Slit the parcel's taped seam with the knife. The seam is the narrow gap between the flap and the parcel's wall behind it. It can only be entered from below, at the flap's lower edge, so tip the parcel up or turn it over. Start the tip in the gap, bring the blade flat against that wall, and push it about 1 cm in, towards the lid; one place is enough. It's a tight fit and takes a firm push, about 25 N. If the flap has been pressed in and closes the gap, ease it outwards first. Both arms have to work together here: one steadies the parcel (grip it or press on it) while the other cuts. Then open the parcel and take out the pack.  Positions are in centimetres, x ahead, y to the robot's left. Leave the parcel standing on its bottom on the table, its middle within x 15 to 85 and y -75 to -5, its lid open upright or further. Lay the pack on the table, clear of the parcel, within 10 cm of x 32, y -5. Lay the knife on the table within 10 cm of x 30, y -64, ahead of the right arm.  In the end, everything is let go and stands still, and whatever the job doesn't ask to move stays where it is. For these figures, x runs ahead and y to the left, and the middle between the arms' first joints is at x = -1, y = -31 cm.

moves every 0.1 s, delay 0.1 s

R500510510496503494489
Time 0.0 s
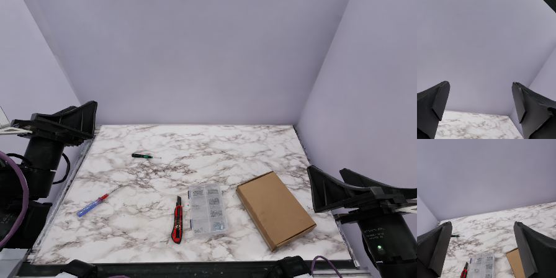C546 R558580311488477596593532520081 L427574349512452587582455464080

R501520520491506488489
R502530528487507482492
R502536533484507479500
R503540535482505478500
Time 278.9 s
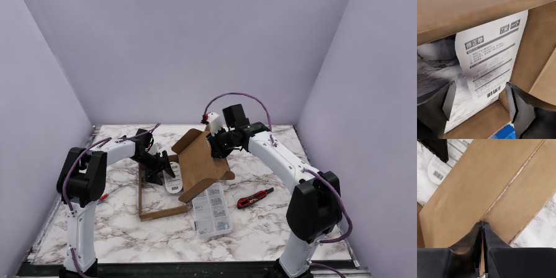C546 R505657383444572542561501579000 L456701384555583511580444520064

R507509505504495504500 L500505501
R505507504504496504500 L500505501
R503504503504496504500 L500505501
R502501503504496504500 L500505501
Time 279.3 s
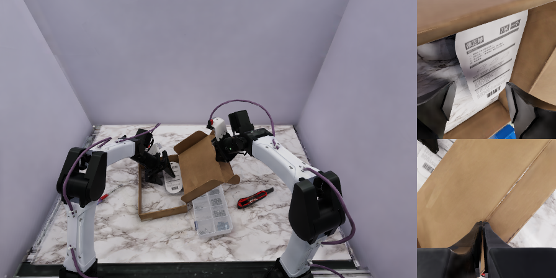C546 R509663384444572541561501580000 L456701384555583511580444520064

R501500503504496504500 L500505501
R501500503503496503500 L500505501
R501501503503496503500 L500505501
R501501502503496503500 L500505501
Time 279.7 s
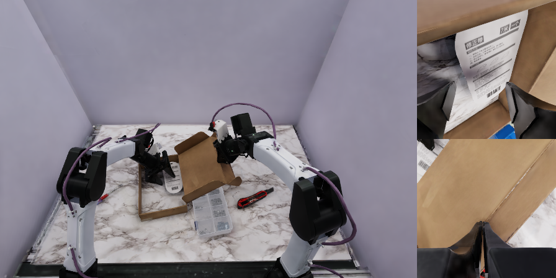C546 R510665385443571542560501580000 L456701384555583511580444520064

R501501502502497503500 L500505501
R500499501502497503500 L500505501
R498496502502497503500 L500505501
R498495502502497503500 L500505501
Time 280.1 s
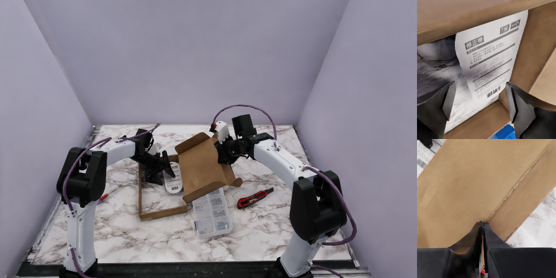C546 R511667385443571542560501580000 L456701384555583511580444520064

R498495501502497502500 L500505501
R498496501502497502500 L500505501
R499496501502498502500 L500505501
R499496501 L500505501
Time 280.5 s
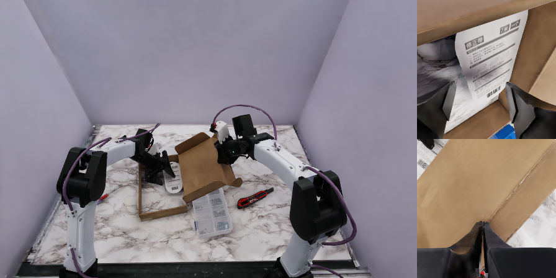C546 R511666385441570541558501581000 L456701384555583511580444520064

R500498501 L500505501
L500505501
L500505501
L500505501
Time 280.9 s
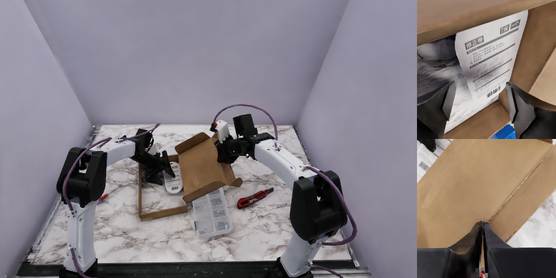C546 R510666385440568541558501582000 L456701384555583511580444520064

L500505501
L500505501
L500505501
L500505501
R498488498 L500505501
R496475496 L500505501
R498455495 L500505501
R501437497 L500505501
R510430496 L500505501
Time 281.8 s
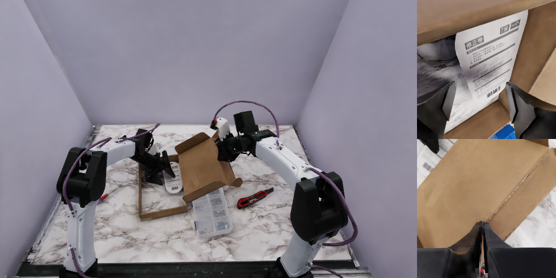C546 R510660386440568542557501582000 L456701384555583511580444520064

R519435492 L500505501
R532457488495500498500 L500505501
R541475488494500498500 L500505501
R540491488493499497500 L500505501
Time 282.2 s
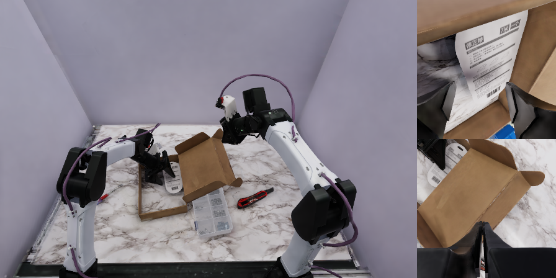C546 R517637387440565547559497581000 L456701384555583511580444520064

R539497488493498498500 L500505501
R536494490496496499500 L500505501
R534494493497496500500 L500505501
R524496494497496500500 L500505501
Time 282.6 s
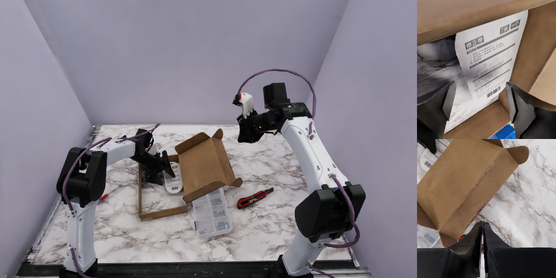C546 R529636386442567545560499580000 L456701384555583511580444520064

R517498495497496500500 L500505501
R513500496497496501500 L500505501
R512502497496496501500 L500505501
R513503499496497501500 L500505501
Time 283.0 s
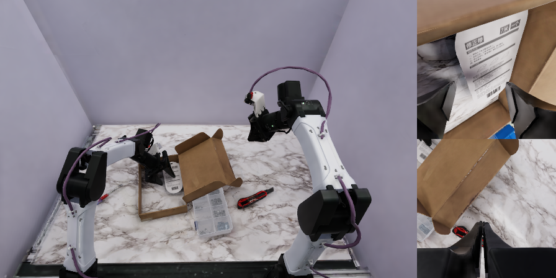C546 R538634385441567545559498581000 L456701384555583511580444520064

R511503500496498501500 L500505501
R507505500496497501500 L500505501
R506506499495497501500 L500505501
R506505500496497501500 L500505501
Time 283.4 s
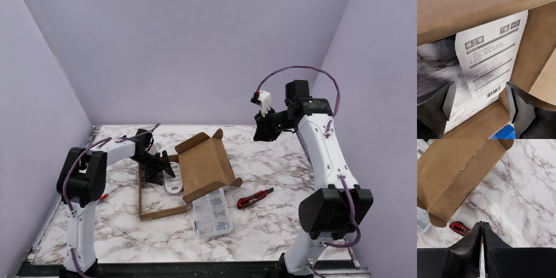C546 R542633385441567545559497581000 L456701384555583511580444520064

R507505501496498501500 L500505501
R505505500496498501500 L500505501
R501504501496498502500 L500505501
R499505500496498502500 L500505501
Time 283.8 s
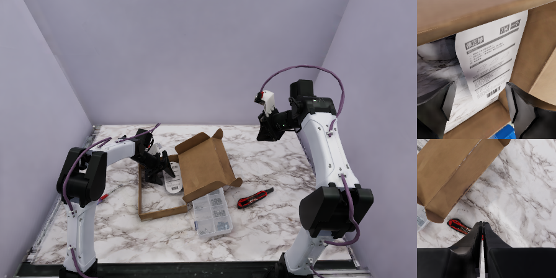C546 R544633385441567545559497581000 L456701384555583511580444520064

R497505501496498502500 L500505501
R498506501496499502500 L500505501
R498506501495499502500 L500505501
R498505501496499501500 L500505501
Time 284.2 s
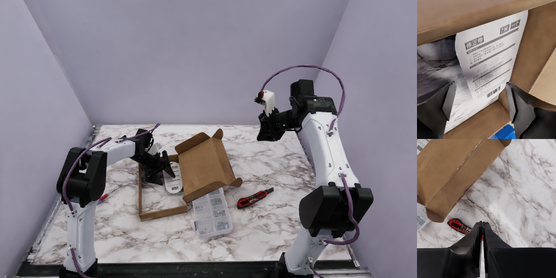C546 R544633385440567544558498581000 L456701384555583511580444520064

R498503500497499501500 L500505501
R499501498 L500505501
R499499498 L500505501
R500498499 L500505501
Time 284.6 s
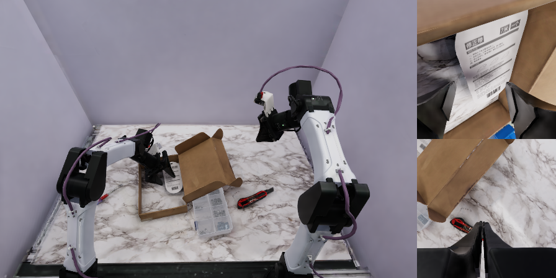C546 R544635385439568541557502582000 L456701384555583511580444520064

R500498500 L500505501
L500505501
L500505501
L500505501
L500505501
L500505501
L500505501
L500498501
L500491501
L501494501
L502496501
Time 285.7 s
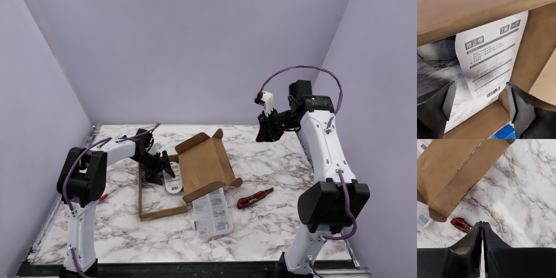C546 R544635385439568541557502582000 L456701384555583511581444520064

L502496501
L502496501
L502496501
L502496501
L502496501
L502496501
L501496501
L501496500
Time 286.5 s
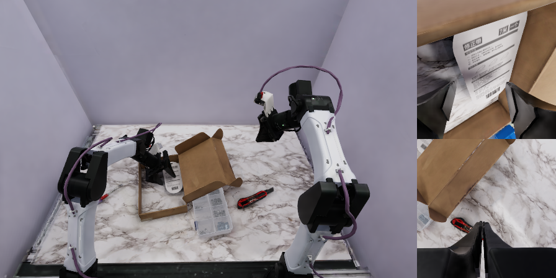C546 R544635385439568541557502582000 L457701384554584511581445520064

L500496500
L499496500
L499496500
L499497500
L499497500
L503496501
L507495502
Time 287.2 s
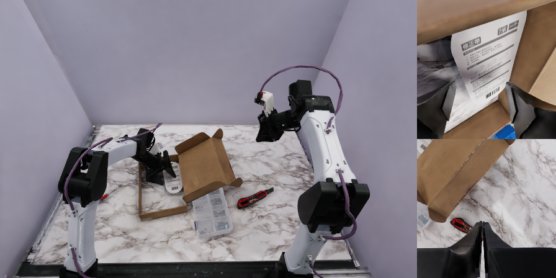C546 R544635385439568541557502582000 L457701384554584510581445520064

L507496503
L509498502
L508501501
L506502501
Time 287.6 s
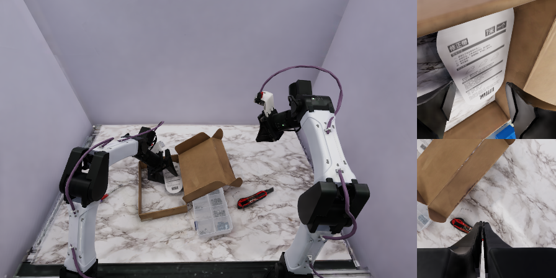C546 R544635385439568541557502582000 L460699385554583511581445518064

L507501502
L507501502
L505500502
L504500502
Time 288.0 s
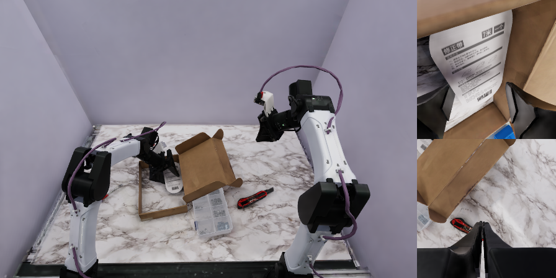C546 R544634385439568541557501582000 L461700385554584510581445519064

L503500502
L502499502
L502499502
L502499502
L502499502
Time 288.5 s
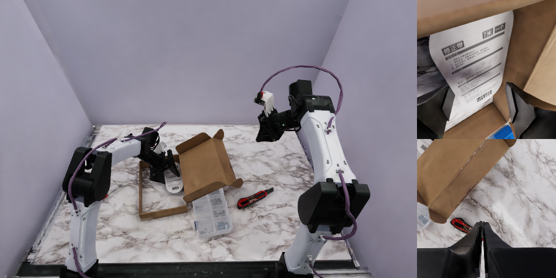C546 R544634385439568541557501582000 L461700385554584510581445520064

L502499502
L502499502
L501499502
hold
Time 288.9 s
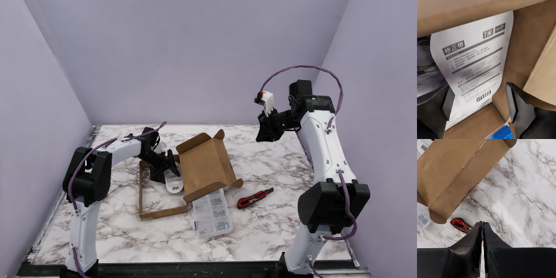C546 R544634385439568541557501582000 L462700385554584510581445520064

hold
hold
L499497501501501498490
L497494501501500497490
L497491500502500495481
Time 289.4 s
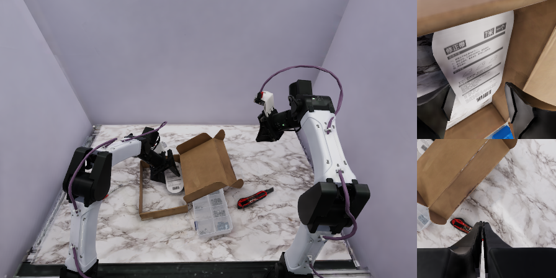C546 R544634385439568541557501582000 L462700385554584510581445520058

L496488499502500494487
L498485498502501491479
L497483496502501489487
L497483495502501487479
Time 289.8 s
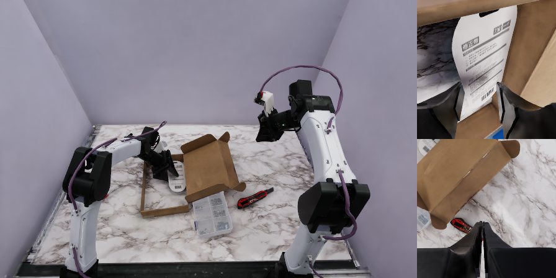C546 R544634385439568541557501582000 L462699386556582511580442519035

L498482495503501487487
L499480496504501487481
L501477497505501488489
L501477498504501490485
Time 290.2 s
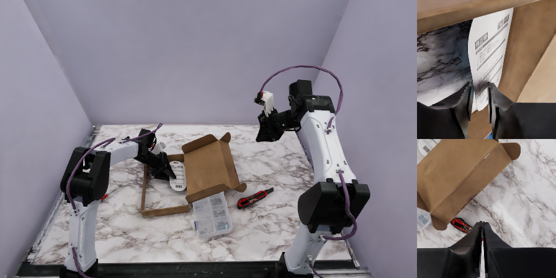C546 R544634385439568541557501582000 L462700385564576511574435519013

L500480497503500493491
L497485497502499496494
L493492496
L492493495
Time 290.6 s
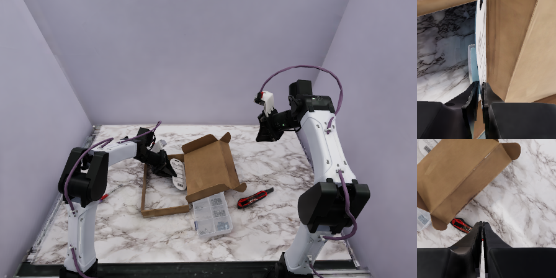C546 R544634385439568541557501582000 L465696386570571513569429515002

L492493495
L492494495
L493495497
L496498498
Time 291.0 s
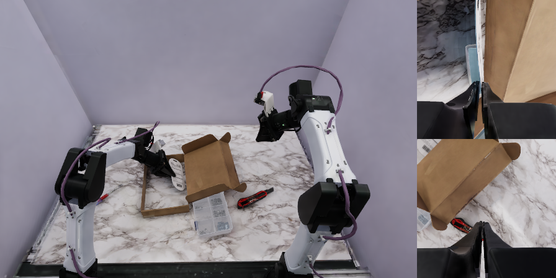C546 R544634385439568541557501582000 L463695385570571514569429516001

L500498499
L502497498
L502497499
L502498499
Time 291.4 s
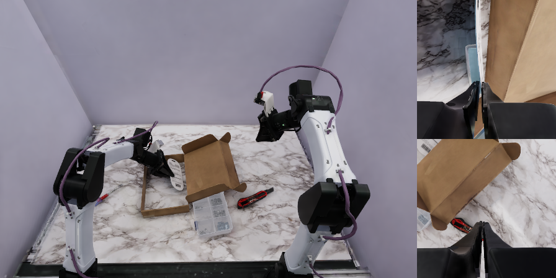C546 R544634385439568541557501582000 L462694385569571514569430517001

hold
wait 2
L499493500
L496487500
L494481499
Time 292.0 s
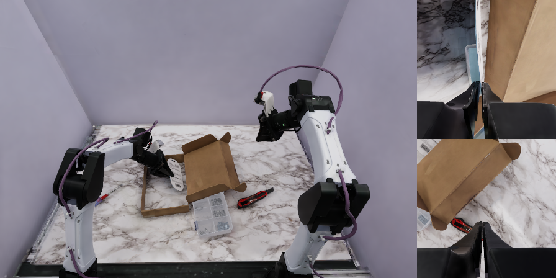C546 R544634385439568541557501582000 L462694385569571514569430518001

L495477500
L491459501502501498499
L487443503503501497499
L478433497504502495499
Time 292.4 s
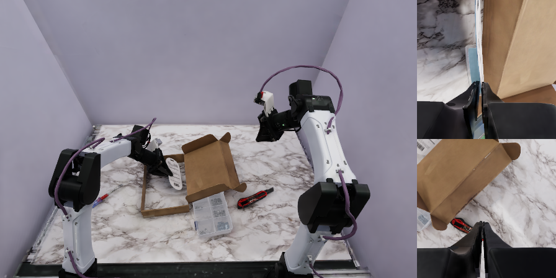C546 R544634385439568541557501582000 L461688383568572513569431519001

L473431488504503493499
L468451475502504492499
L467472468500504493499
L469488466499505493499
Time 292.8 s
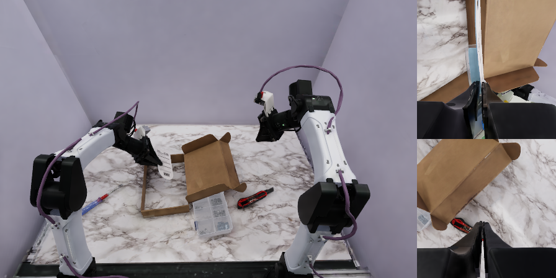C546 R544634385439568541557501582000 L452669382570569518567427516001

L470501462498505493499
L470505463499505493499
L471506464500505492499
L470503466501505492499
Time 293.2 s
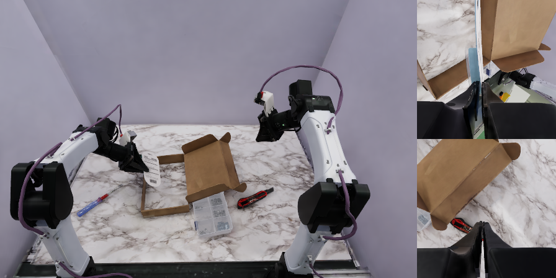C546 R544634385439568541557501582000 L439668370573567517564426518001

L471503466502505491499
L471503466502505491499
L472506465502505491499
L472507465502506491499
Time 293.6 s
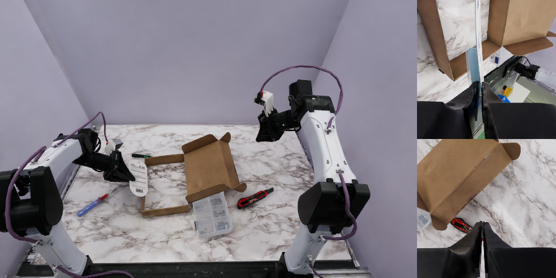C546 R544634385439568541557501582000 L430670362575564517562423516001

L474508465502506491499
L479517469502505491499
L484526472501505490499
L489532476501504490499
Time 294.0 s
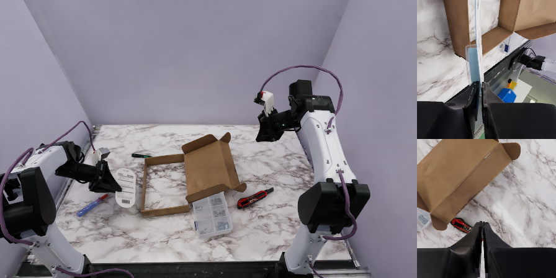C546 R544634385439568541557501582000 L420673353577562517560421514001

L494536484501504490499
L497539490500503490499
L500538495501502491499
L500534499502501492499
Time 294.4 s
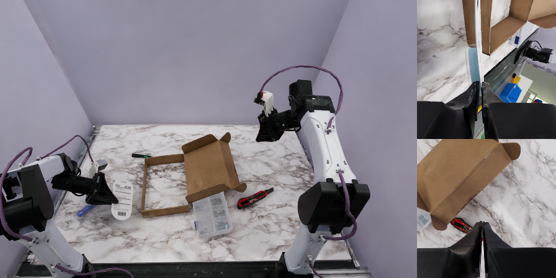C546 R544634385439568541557501582000 L417684346580558513557419512001

L501527501502500492499
L501523503502500493499
L502520502501499493499
L503518501500499493499
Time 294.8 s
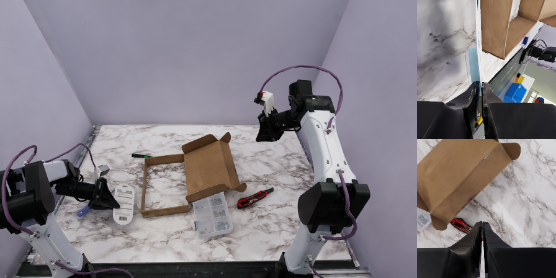C546 R544634385439568541557501582000 L416690346581557514557418509001

L503513500500499493499
L503513500499499493499
L504513500499499493499
L504515499498498493499
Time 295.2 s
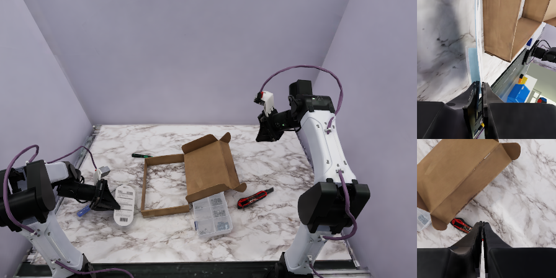C546 R544634385439568541557501582000 L416692346581557514557418508001

L504515499498498493499
L504512499498498493499
L504509499498498493499
L504506499498498493499
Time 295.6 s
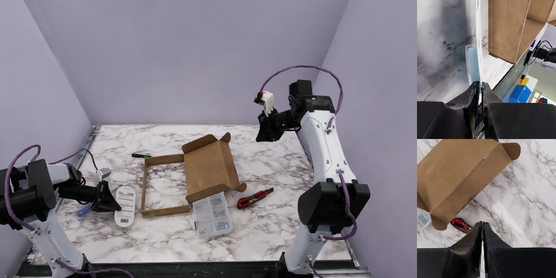C546 R544634385439568541557501582000 L416695347581557515557418508001

L505506498497498493499
L505505498497498493499
L505505498497498493499
L504505498497499494499
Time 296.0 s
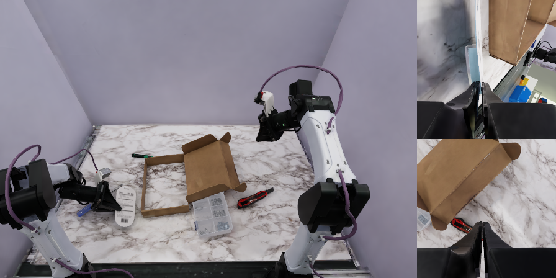C546 R544634385439568541557501582000 L416696346581556515555417508001

L502502499499499496499
hold
hold
hold
